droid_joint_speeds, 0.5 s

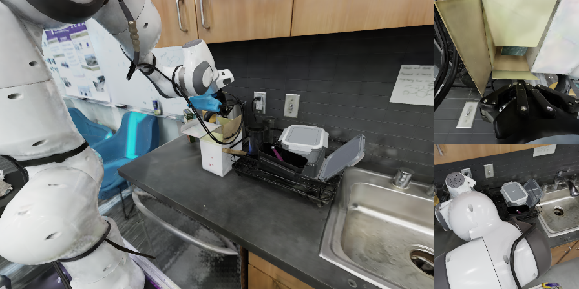R joints -37 0 42 -131 -7 160 11, 627 52 207, 47 0 -89, 2 100 1, 1. Camera -64 -407 504, 71 53 -45, 57 -82 -7

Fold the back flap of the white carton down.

[0.00, 0.13, 0.00, -0.07, -0.16, 0.01, 0.11, 1.00]
